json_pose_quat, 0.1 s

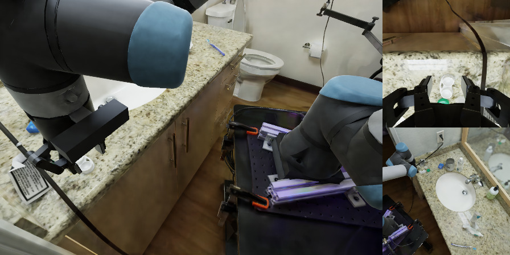R 513 168 69, 15 -7 -99, 40 91 0, 46. Camera 297 349 372, 7 -69 -72, -99 -13 4
{"arm": {"position": [0.513, 0.168, 0.069], "rotation": [0.082, 0.206, 0.975, -0.019], "gripper": 0.046}}

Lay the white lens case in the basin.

{"arm": {"position": [0.518, 0.167, 0.066], "rotation": [0.095, 0.202, 0.975, -0.019]}}
